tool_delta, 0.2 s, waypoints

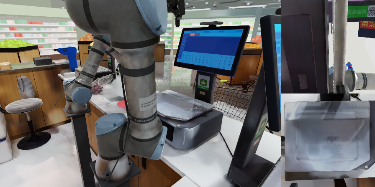R 136 -27 801, 10 99 8, 58 0 -81, 87. L 63 376 1004, 26 0 -96, 0 -100 0, 0. Camera 522, 0 35 94, 100 1 0

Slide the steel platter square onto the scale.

R500500500500500500499 L504500511500500500500
